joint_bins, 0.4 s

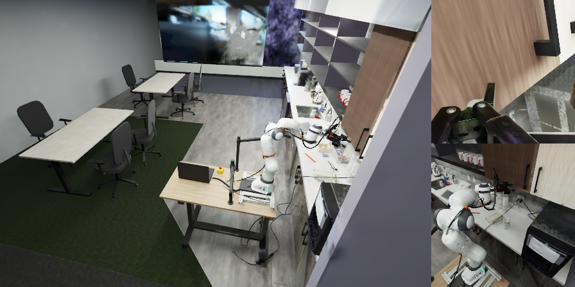R joints 12 -17 13 -123 -92 116 -57, 599 60 645, 76 -65 -4, -63 -73 -27, 72. Camera -116 -1711 1646, -20 82 -54, 97 24 0

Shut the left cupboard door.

134 102 130 110 138 124 120 255
